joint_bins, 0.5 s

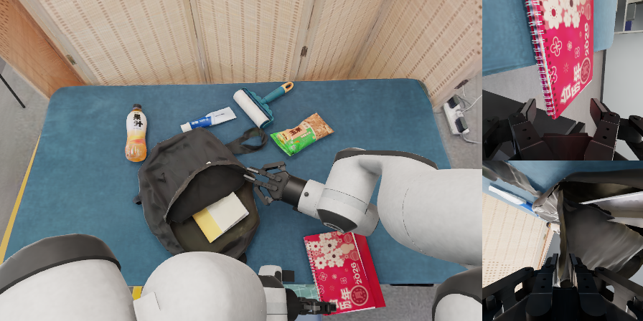R joints -17 22 23 -143 114 119 -48, 494 -16 126, 43 87 -23, -89 37 -25, 15. L joints -28 24 -29 -149 -146 138 50, 164 -205 34, -2 -84 -55, -1 -55 84, 66. Camera 220 -11 863, 39 3 -92, 3 -100 -2

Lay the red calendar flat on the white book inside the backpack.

138 103 137 136 114 165 190 0 127 133 129 132 129 127 130 68
